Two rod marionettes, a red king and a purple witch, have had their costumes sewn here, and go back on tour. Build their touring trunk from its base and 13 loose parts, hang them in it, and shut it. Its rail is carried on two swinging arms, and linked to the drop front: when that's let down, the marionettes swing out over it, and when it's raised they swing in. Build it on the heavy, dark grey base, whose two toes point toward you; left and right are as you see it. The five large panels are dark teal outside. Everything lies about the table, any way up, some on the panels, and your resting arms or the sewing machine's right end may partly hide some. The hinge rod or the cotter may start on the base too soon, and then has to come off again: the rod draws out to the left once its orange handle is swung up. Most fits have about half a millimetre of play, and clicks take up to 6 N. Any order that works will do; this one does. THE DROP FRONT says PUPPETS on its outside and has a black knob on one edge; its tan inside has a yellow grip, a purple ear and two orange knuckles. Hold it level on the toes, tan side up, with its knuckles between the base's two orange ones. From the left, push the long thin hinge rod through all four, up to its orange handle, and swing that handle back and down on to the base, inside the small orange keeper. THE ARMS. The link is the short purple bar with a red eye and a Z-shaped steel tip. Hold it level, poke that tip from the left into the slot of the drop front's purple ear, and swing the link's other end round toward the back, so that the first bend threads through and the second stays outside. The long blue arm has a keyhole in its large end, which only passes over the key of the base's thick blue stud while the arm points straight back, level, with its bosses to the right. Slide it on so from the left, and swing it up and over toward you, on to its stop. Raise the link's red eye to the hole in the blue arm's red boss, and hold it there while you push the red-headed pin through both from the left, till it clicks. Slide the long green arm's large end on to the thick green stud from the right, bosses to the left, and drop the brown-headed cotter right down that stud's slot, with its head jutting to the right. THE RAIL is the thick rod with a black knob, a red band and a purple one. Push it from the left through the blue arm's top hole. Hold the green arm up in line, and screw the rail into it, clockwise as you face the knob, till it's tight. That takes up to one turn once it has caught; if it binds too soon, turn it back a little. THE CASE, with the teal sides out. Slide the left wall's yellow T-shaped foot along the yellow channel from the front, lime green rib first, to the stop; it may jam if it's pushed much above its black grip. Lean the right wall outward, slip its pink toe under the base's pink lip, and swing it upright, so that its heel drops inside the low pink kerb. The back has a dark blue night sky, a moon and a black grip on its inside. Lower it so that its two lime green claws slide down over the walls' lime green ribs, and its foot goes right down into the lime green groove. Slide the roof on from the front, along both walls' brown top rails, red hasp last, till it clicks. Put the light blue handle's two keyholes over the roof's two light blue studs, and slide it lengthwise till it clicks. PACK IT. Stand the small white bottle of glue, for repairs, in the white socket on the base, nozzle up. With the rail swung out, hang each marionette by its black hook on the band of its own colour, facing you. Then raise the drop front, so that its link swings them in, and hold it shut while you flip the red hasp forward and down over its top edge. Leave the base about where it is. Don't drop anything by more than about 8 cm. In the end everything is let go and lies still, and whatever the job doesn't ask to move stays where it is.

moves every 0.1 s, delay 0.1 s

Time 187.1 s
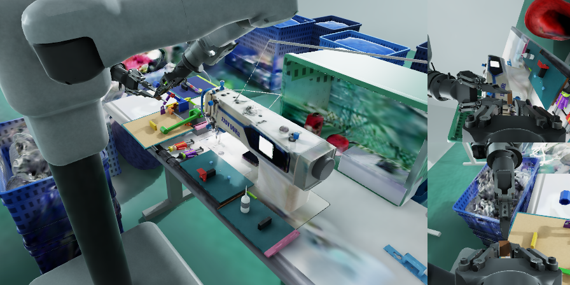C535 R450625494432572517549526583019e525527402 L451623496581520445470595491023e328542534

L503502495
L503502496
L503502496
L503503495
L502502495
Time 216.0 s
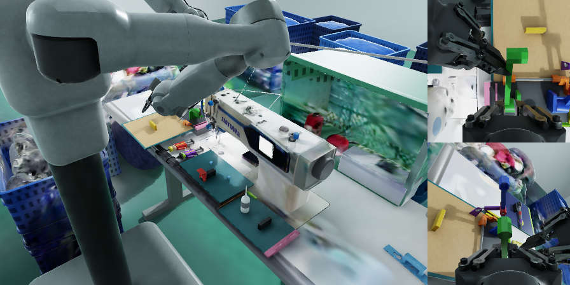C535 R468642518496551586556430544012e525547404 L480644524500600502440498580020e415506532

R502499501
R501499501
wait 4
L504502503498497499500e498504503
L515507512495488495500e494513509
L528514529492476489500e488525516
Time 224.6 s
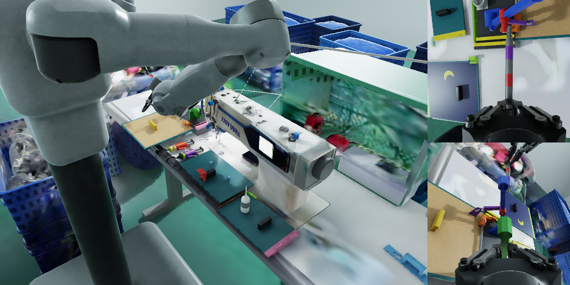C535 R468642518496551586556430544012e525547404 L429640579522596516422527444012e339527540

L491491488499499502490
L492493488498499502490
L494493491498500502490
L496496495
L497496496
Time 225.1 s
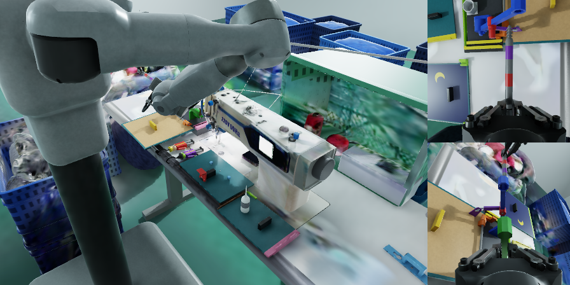C535 R468642518496551586556430544012e525547404 L425637574518597513421522443012e334529537

L496497495499500501490
L496497495
L497496497499499501490
L497497496
L498497497499500501490
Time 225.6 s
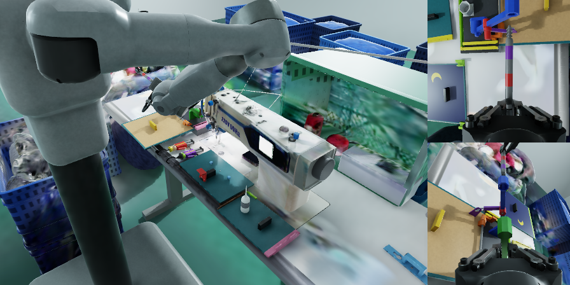C535 R468642518496551586556430544012e525547404 L423635572516598512421520442012e332531536

L498498497499500502490e503496501
L498497497498499503490
L498498499
hold
hold
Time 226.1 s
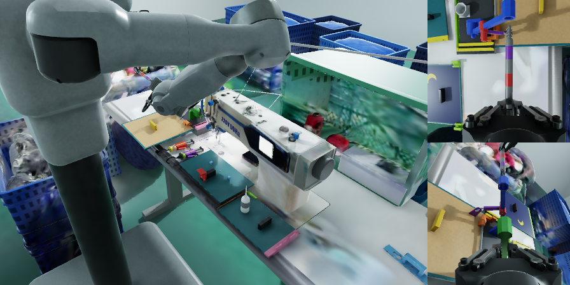C535 R468642518496551586556430544012e525547404 L422634570513599510421516441012e333529537

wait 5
L502500498
L503500497
L504500496
L504500495
L505500494
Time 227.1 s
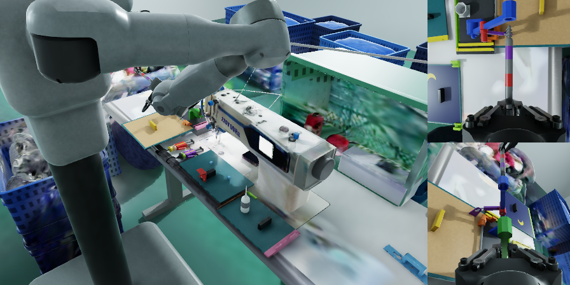C535 R468642518496551586556430544012e525547404 L422635569513599510421516441012e334528537

L505500494
L504500494
L504500495
L505500495
L505500495
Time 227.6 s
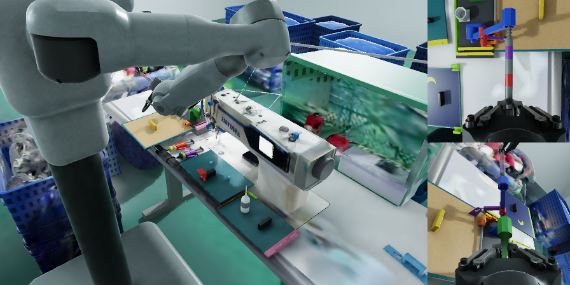C535 R468642518496551586556430544012e525547404 L424635567513599510421516441012e335527538

L503500495
L502500497
hold
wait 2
L504499496
L506499492
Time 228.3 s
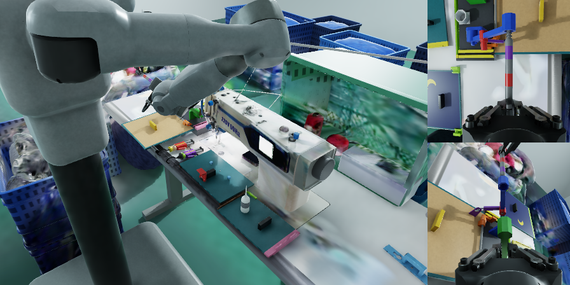C535 R468642518496551586556430544012e525547404 L425635566513599510421516441012e336527538

L508500490
L508501490
L510500486
L513500481
L516500478
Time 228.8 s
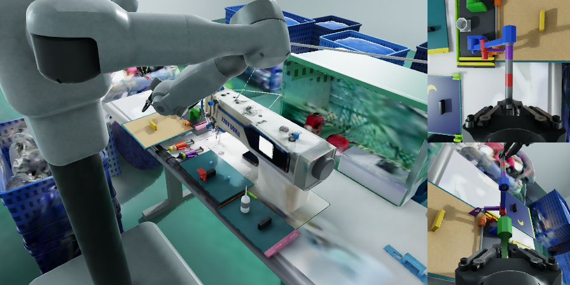C535 R468642518496551586556430544012e525547404 L429635560513599510421516440012e341524540

L515500479
L514500479
L514500480
L509501487
L508500489e512490502
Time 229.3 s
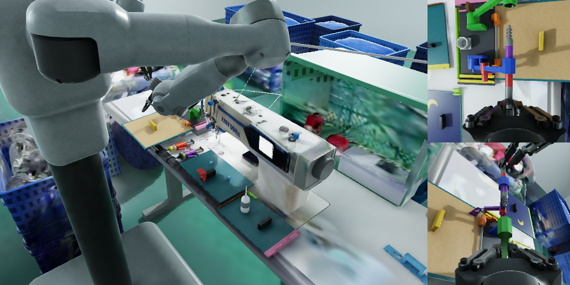C535 R468642518496551586556430544012e525547404 L437635551513599510421516441012e349521542

L507500489e514488501
L507500490
L505500493
L505500493
L505500494
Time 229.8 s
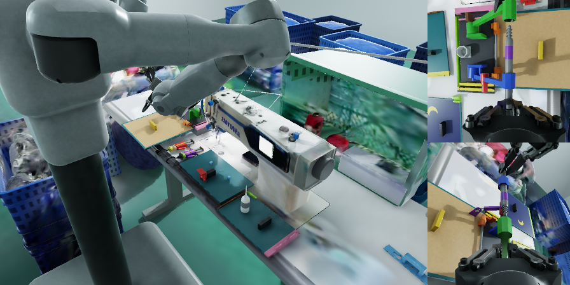C535 R468642518496551586556430544012e525547404 L440635546513599510421516441012e354517543

L504500495e510489499
L503500495e511486499
L503500497
L503500496
L503500497
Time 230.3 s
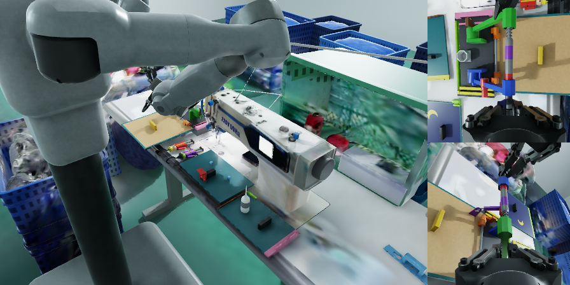C535 R468642518496551586556430544012e525547404 L442635544513599510421516441012e358514543

L502500498e507491498
Le505491498
hold
hold
hold
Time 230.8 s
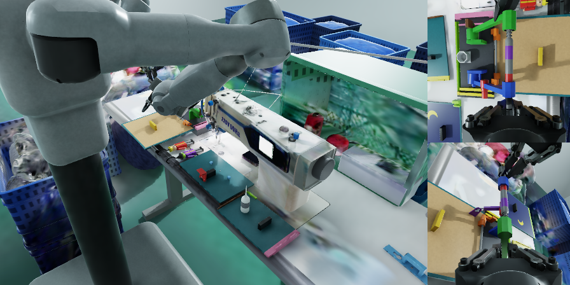C535 R468642518496551586556430544012e525547404 L442635543512599510421516441012e360512543

L501500499500500499522
L501500499500500499522
L500500500500500500518
L499500501500500500506
hold
hold
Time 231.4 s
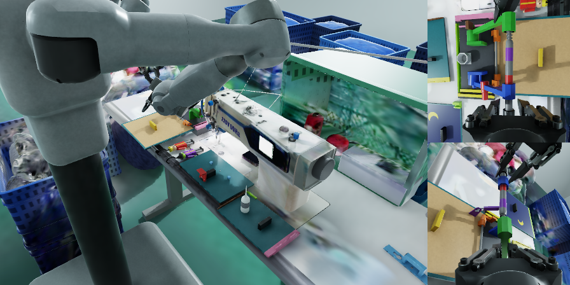C535 R468642518496551586556430544012e525547404 L442635543513599510421517441033e359512543

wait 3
L497500504494501496500
L494501508490502492500
L494501511492500494500
L496500507491501494500e477510495
L498499506490502492500
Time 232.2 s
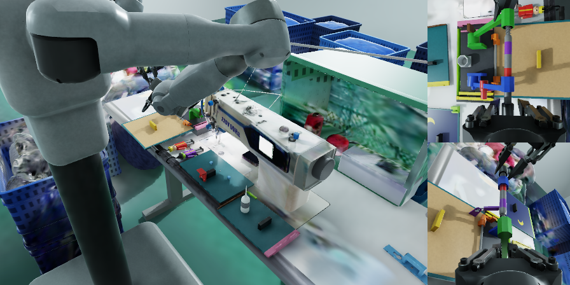C535 R468642518496551586556430544012e525547404 L441635545522598497421516441033e349517541

L496501508492500494500
L497501506493501495500
L498500505492502494500
L496501507492501493500
L497501506495500495500
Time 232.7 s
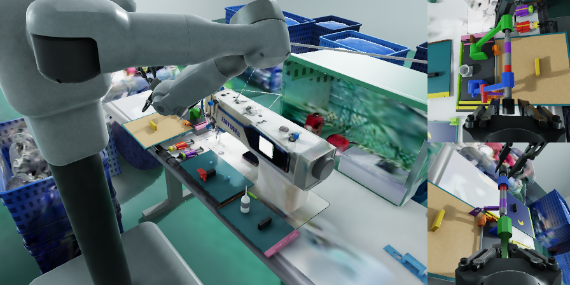C535 R468642518496551586556430544012e525547404 L440635546533593482420517442033e340523539

L498500504492501494500
L499497502488503491500
L498500506492501495500
L498501506
L501499501
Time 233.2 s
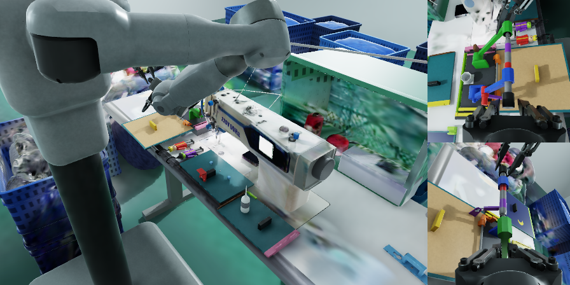C535 R468642518496551586556430544012e525547404 L438635548541586469421517441033e336528538

hold
L501500500500500500494
L501500500500500500494
L500500499500500500488
L500500500500500500488
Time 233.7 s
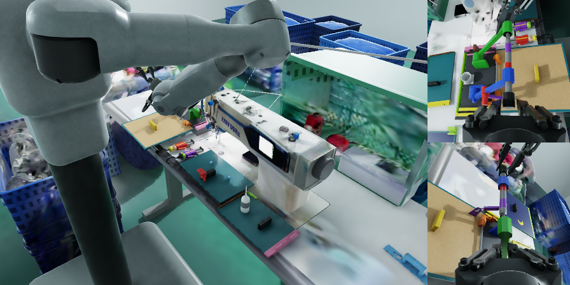C535 R468642518496551586556430544012e525547404 L439635548541586469421517442027e336527538

L500500500500500500488
L500500500500500500489
L500500500500500500494
L500500500500500500494
L500500500500500500494
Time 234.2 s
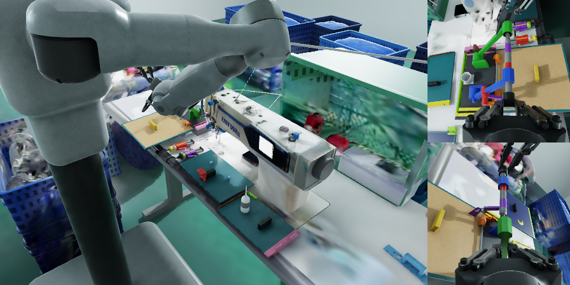C535 R468642518496551586556430544012e525547404 L439635548541586469421517442021e336527538

L500500500500500500504
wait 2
L503500496
L505500493
L507500491
L506500491
L503500494504500494500
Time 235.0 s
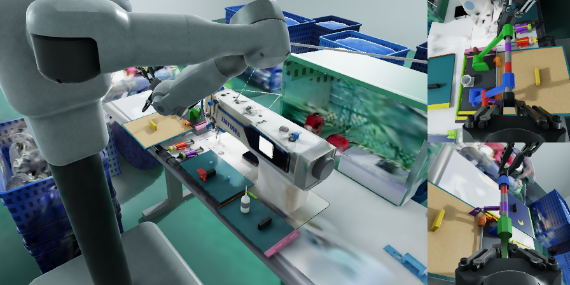C535 R468642518496551586556430544012e525547404 L440635546541586469421517442021e337527539

L500500495508500488500
L501500494507499487500
L503499493506500488500
L503499495507501489500
L503499495507500488500e474550466
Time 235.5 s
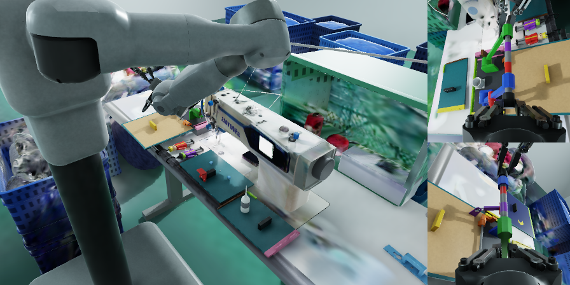C535 R468642518496551586556430544012e525547404 L440635546555581480425538445021e320548527

L502500495508500487500
L502500495509500485500
L502500495510500485500
L501501495510500485500
L501501495510501485500
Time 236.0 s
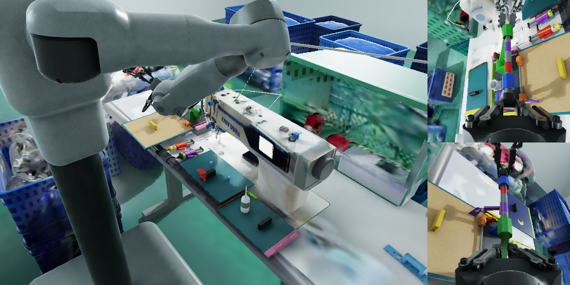C535 R468642518496551586556430544012e525547404 L441635546572569493436561453021e309567510

L501501495509501485500
L501501495509500485500
L501502495509500486500
L501502495508500486500e496513475
L501502495508501487500e498511480
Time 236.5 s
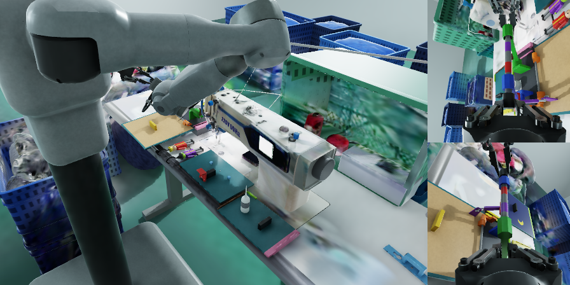C535 R468642518496551586556430544012e525547404 L442634546589546505458585470021e304579491

L500503495507501488500
L500503496507500489500
L501502496507500489500
L502502497506500490500e502505498
L502502497506501490500e502501504
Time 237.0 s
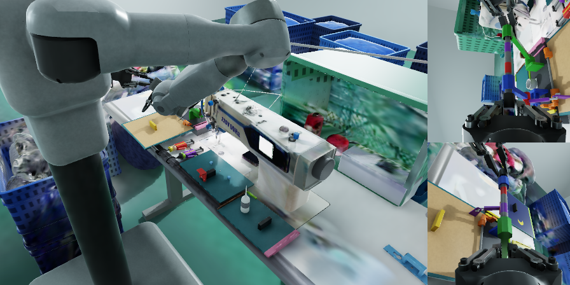C535 R468642518496551586556430544012e525547404 L441633546596525511477596484021e305585481

L502502496507501490500
L501504496507501490500
L501504497506501490500e507509502
L502503497506501490500e507507506
L502503497507501490500
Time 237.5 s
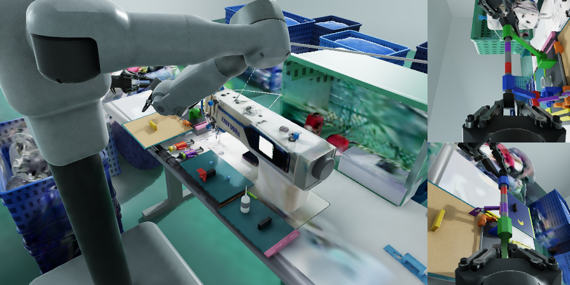C535 R468642518496551586556430544012e525547404 L441633546599505512495600497020e308589481

L502503497507500490500
L502503498507500490500
L502503498508500489500
L503503498508500489500
L502502498508500489500
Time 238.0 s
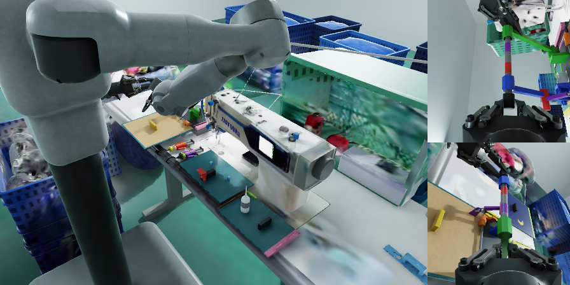C535 R468642518496551586556430544012e525547404 L441632545598486512513599511020e313596481

L502500497508501488500
L502501497504501493500
L502502498
L502501498
L502501498
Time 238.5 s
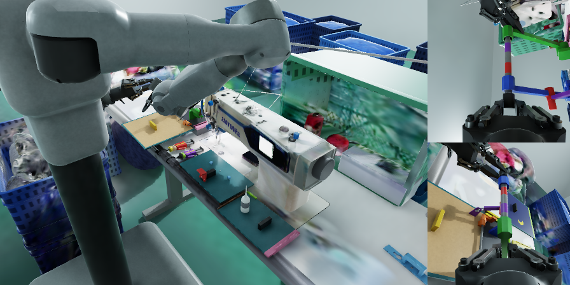C535 R468642518496551586556430544012e525547404 L441632545595471509526594521020e320603482

L502501497
L502500497
L502501498
L502501498
L502500498
L501501498
L501501498
L501501498
L501501498
L501501498500500500514
L501501498500500500513
L500500500500500500510
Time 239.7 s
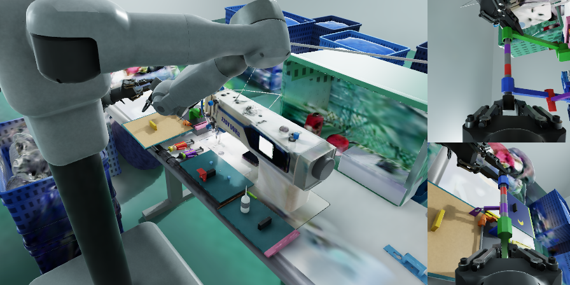C535 R468642518496551586556430544012e525547404 L442633544595471509527594520026e320603482

L499498503
L499498503
L499499502
L499499502
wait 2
L498498501495500506500
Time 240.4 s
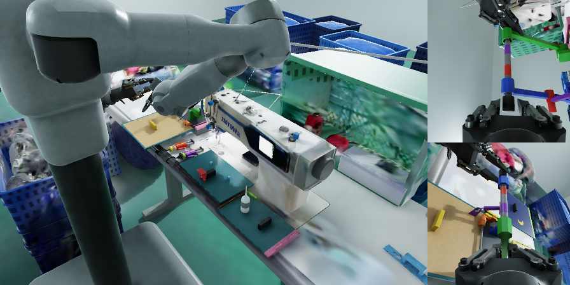C535 R468642518496551586556430544012e525547404 L442632544595471509527594521032e320603482

L497496502491500512500
L497494498490501514500
L500495496490501514500
L501497495489501514500
L501496495489501514500
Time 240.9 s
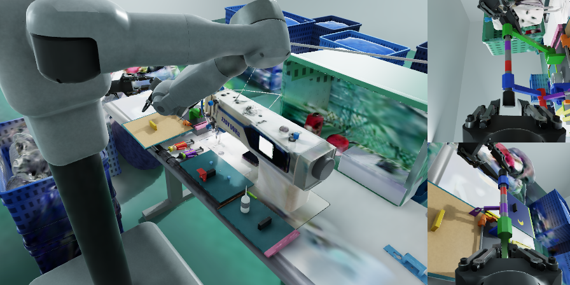C535 R468642518496551586556430544012e525547404 L441633546599495513505600504032e310592482

L501497496490501514500e482466517
L501497496490501514500e485464523
L501499496490502515500
L501498496490501515500
L501497498490501515500
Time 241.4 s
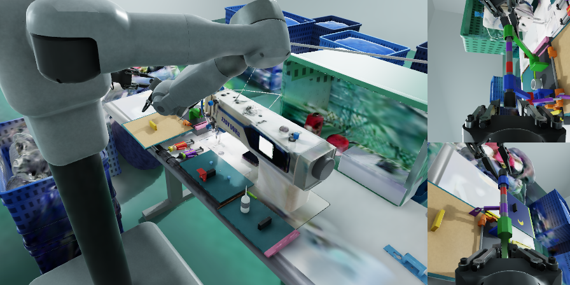C535 R468642518496551586556430544012e525547404 L441633546597521511481597486032e303579489

L501498497489501514500
L501498498490501514500
L501499498490501515500
L501499499490501515500
L501499499490500514500
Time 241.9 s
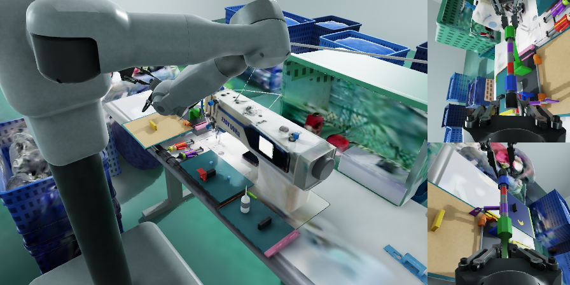C535 R468642518496551586556430544012e525547404 L442633546588547503456584467032e303567500

L500500499490500514500
L500500499490501515500e515476532
L501500501490501515500e519474535
L500501503490500515500
L499501503490500515500
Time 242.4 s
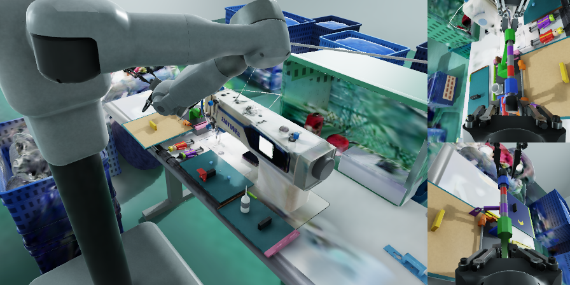C535 R468642518496551586556430544012e525547404 L442634545571570489435559452032e311555517

L500500503490500515500
L499501504490500515500
L498503504490500515500
L496503503490500515500
L494504501490500516500
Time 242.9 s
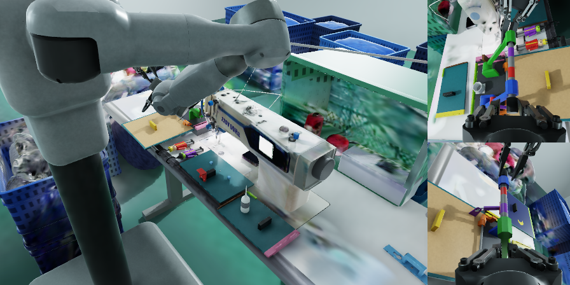C535 R468642518496551586556430544012e525547404 L443633545553581475424533444032e325541532

L494505502495499510500
L497505504499499504500
L497504501
L498503500
L498502500
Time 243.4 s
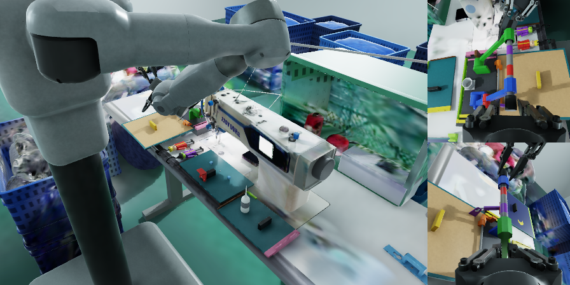C535 R468642518496551586556430544012e525547404 L442634545542585468421517441032e335532538

L498502500
hold
L499501500500500500494
L499501500500500500494
L500500500500500500488
L500500500500500500488
L500500500500500500488
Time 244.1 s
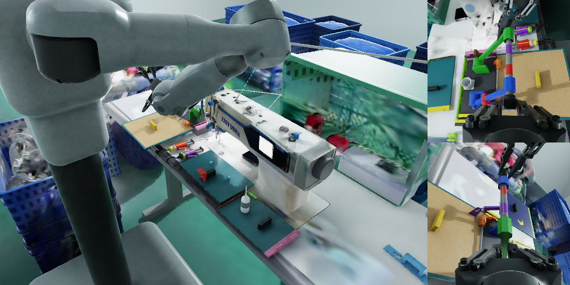C535 R468642518496551586556430544012e525547404 L441635545541585468421517441023e335532538

L500500500500500500489
L500500500500500500494
L500500500500500500494
L500500500500500500494
L500500500500500500504
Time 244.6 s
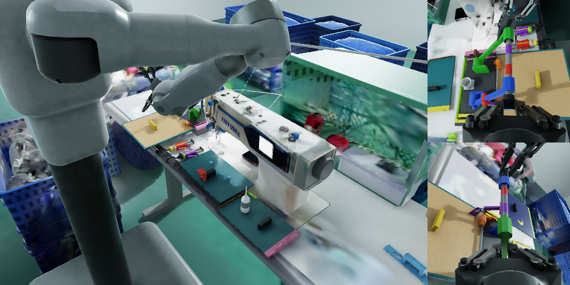C535 R468642518496551586556430544012e525547404 L441635545541585468421517441020e334534537

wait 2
L500501499
hold
L499501498505500494500
L498502497509500488500
L499501496510500485500
L500501497510500486500
L501501497510500486500
L501500497510500486500
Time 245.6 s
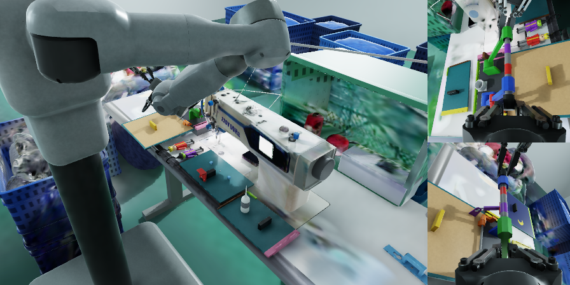C535 R468642518496551586556430544012e525547404 L441635545559579482427543447020e318547526

L500500497510500486500
L500501498510500486500
L500501498509500486500
L500501498509500486500
L500502499509500486500
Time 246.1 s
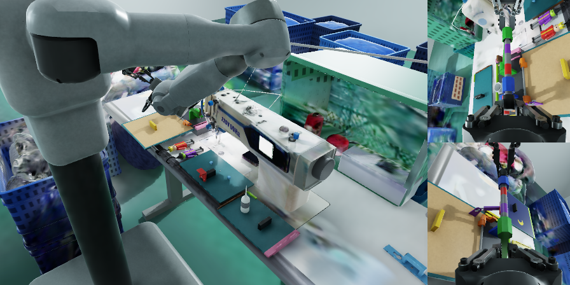C535 R468642518496551586556430544012e525547404 L442634545578563495441569458020e307561510

L500502499509499487500
L500502499509499488500
L500502499509500488500e495510484
L500502499508500488500e497510487
L500503499508500488500
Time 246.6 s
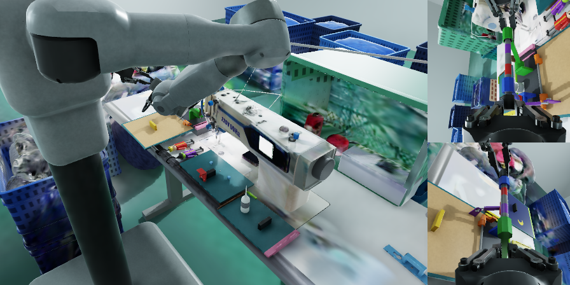C535 R468642518496551586556430544012e525547404 L442633545589544505459586471020e303568499

L500503500508500488500
L500503500508500489500
L500503500508500489500
L500503500508500489500
L501503501508500489500
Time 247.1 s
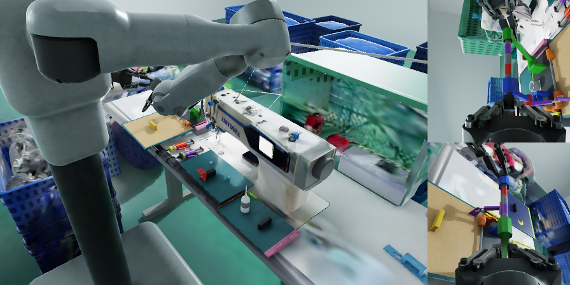C535 R468642518496551586556430544012e525547404 L442633545597523510479597486020e303576491

L501503501508499489500
L501503501508499489500
L501503501508500489500e511519497
L501502501508500489500e513520499
L501503501508500489500
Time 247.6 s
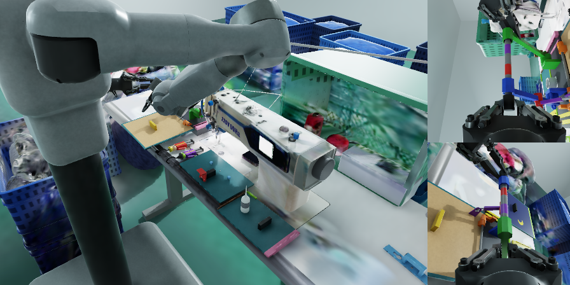C535 R468642518496551586556430544012e525547404 L442633544599498512502600503020e308588486

L501503502508500489500
L502502502508500489500
L501501502509499488500
L501499501509499488500e525529490
L501500502505500493500e516519491
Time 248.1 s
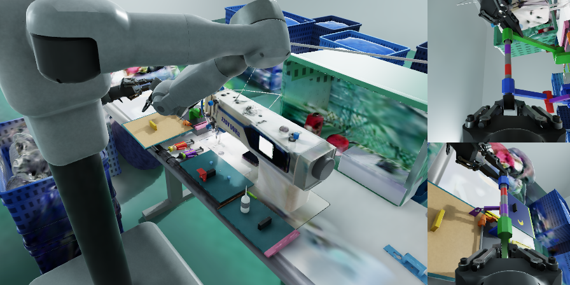C535 R468642518496551586556430544012e525547404 L441632544596475509523596518020e316598485

L501500503
L501499502
hold
hold
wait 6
L500500500500500500514
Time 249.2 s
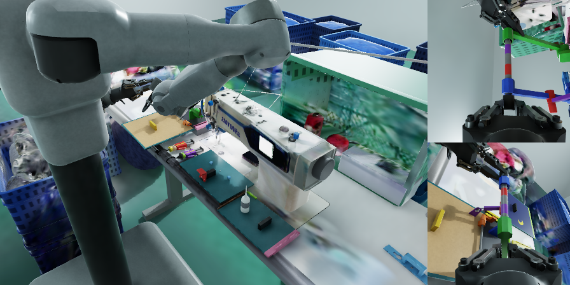C535 R468642518496551586556430544012e525547404 L442632544595471508527594521020e320602483

L500500500500500500514
L500500500500500500511
hold
hold
hold
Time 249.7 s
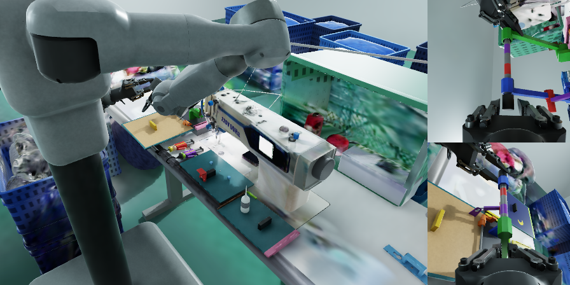C535 R468642518496551586556430544012e525547404 L442633544595471509527594521032e319602483

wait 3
L499498501495500506500
L498496502491500512500
L498494499490500514500
L500495496489501514500
L501496496489501514500
L501496497490501514500
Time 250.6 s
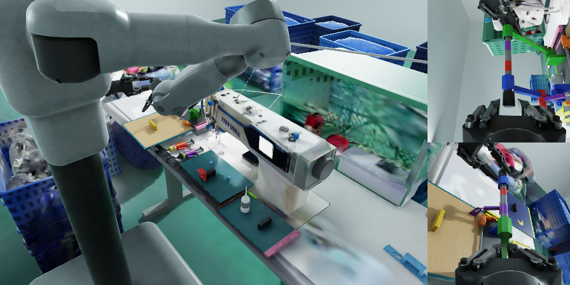C535 R468642518496551586556430544012e525547404 L441633546599492512508600506032e311593483

L501497496490501514500
L500498496489501515500e486467518
L500498497489501515500e488466522
L501498497490501515500
L501498497490500514500
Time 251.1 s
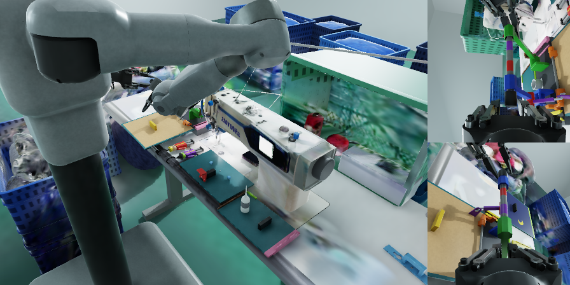C535 R468642518496551586556430544012e525547404 L442633546597524510478596484032e303577491

L501498497490500514500
L501499498489501515500
L501499499489501515500
L501499500490500514500
L500500499490500514500
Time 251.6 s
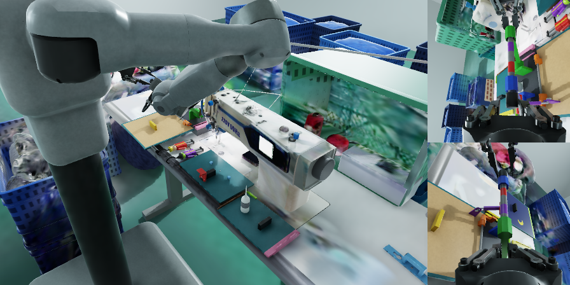C535 R468642518496551586556430544012e525547404 L442633546587549502454582466032e304566502

L500500499490501515500e512476531
L500499500490501515500e516475533
L500500500490500515500
L499502502490499515500
L500501503490500515500
